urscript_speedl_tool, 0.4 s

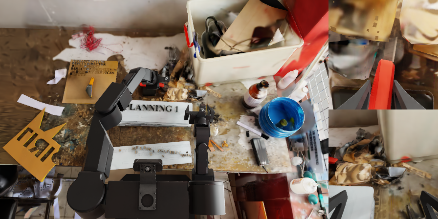R 188 1109 450, 0 38 93, 100 2 -1, 99. L -23 1203 632, 35 91 22, -4 25 -97, 31. Camera 1234, 1 93 37, 100 -1 0

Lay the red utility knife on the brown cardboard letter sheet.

speedl(in_tool([0.000, 0.000, 0.000, 0.00, 0.00, 0.00]), a=5) # right
rq_move(2) # right
speedl(in_tool([0.002, -0.022, -0.103, 0.04, -0.05, -0.15]), a=5) # left
rq_move(255) # left
